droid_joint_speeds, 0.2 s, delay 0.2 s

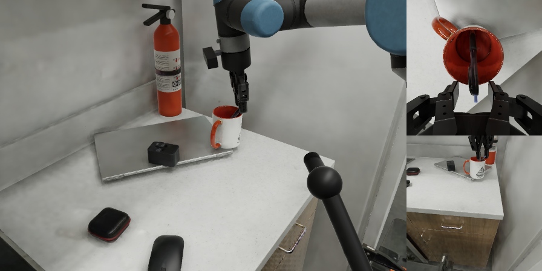R joints -205 -66 80 -101 -99 -71, 623 -183 143, -11 -11 -99, 72 -69 0, 40. Camera 165 543 549, 54 -67 -51, -78 -63 0

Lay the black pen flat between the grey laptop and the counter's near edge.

[0.00, 0.00, 0.00, 0.00, 0.00, 0.00, 0.58]
